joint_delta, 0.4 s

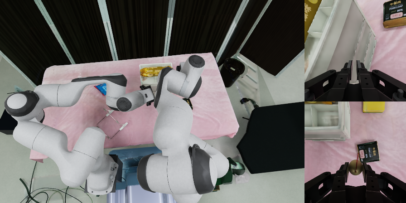R joints 143 44 -137 -159 38 128 -73, 379 -222 254, 17 1 -99, 7 -100 0, 26. L joints 70 77 -88 -158 129 123 -73, 404 -35 173, 59 -37 -72, -81 -34 -48, 10. Camera -161 -29 1145, 47 -2 -88, -2 -100 1

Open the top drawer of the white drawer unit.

R506499517506506501519474 L489503528532515524518501
